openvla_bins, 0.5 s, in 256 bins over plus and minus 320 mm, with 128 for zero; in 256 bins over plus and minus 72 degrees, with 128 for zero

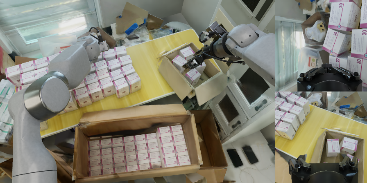R 226 -136 952, -36 10 93, 68 -65 34, 83. L -276 -188 1106, -28 -10 95, 30 93 18, 0. Camera 997, 0 -46 -89

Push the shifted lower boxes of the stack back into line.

128 128 128 128 128 128 244 137 118 90 128 128 128 201
